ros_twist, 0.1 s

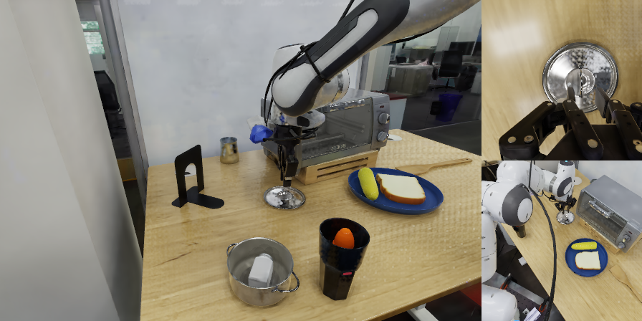R 678 22 63, 0 0 -100, 76 -65 0, 32. Camera 304 548 417, 66 -63 -42, -70 -72 -3

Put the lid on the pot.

twist: {linear: {x: 0.000, y: 0.000, z: 0.000}, angular: {x: 0.00, y: 0.00, z: 0.00}}
gripper: {position: 0.032}
